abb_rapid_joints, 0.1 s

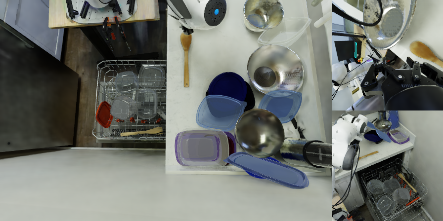R joints 23 33 26 -83 7 81 115, 340 429 123, -62 -17 -77, 69 35 -63, 75. Camera 859 327 752, -15 2 -99, 9 100 0
MoveAbsJ [23.2,33.4,25.7,-82.9,6.9,80.8,114.8], vmax, fine, tool0;
g_MoveTo 74.9;

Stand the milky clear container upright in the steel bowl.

MoveAbsJ [22.4,29.1,24.3,-88.2,1.8,79.2,106.2], vmax, fine, tool0;
g_MoveTo 75.1;
